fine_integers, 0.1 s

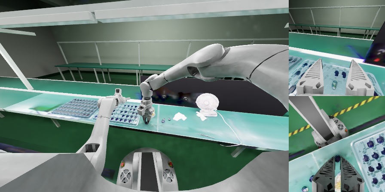R 271 2 20, 0 0 -100, 57 82 0, 22. L 512 237 111, 89 0 -46, 1 -100 1, 119. Base. Camera -237 25 570, 87 -1 -50, -1 -100 0
27144,152,2013,-9293,-29997,41,2154,51246,23703,11112,26851,182,16245,11894,0,0,0

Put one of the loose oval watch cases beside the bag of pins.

27151,318,1984,-9171,-30033,-55,4634,51249,23703,11102,26853,182,16243,11894,0,0,0
